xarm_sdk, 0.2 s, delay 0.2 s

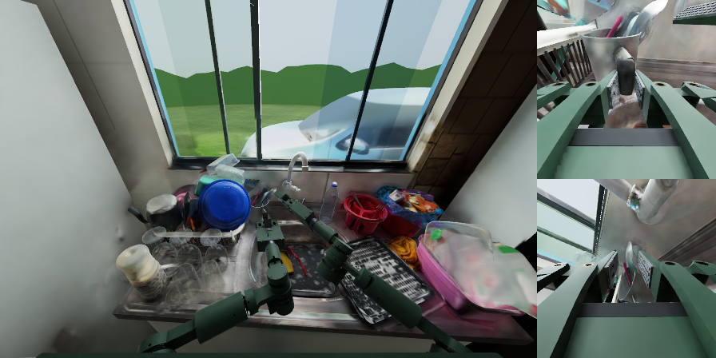R 722 -49 154, 85 51 -10, 17 -45 -88, 32. L 668 16 69, 93 11 -35, 12 -99 0, 23. Base. Camera 104 0 631, 85 0 -53, 0 -100 0
right.set_servo_cartesian([722.2, -49.5, 154.1, -96.5, -27.8, -55.8])
right.set_gripper_position(323)
left.set_servo_cartesian([667.9, 15.7, 68.6, 179.3, -69.8, 7.6])
left.set_gripper_position(231)
base.move(0.0, 0.0, 0.0)

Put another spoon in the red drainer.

right.set_servo_cartesian([726.0, -49.0, 150.3, -96.7, -28.0, -55.7])
right.set_gripper_position(339)
left.set_servo_cartesian([667.8, 15.8, 68.6, 179.3, -69.8, 7.6])
left.set_gripper_position(186)
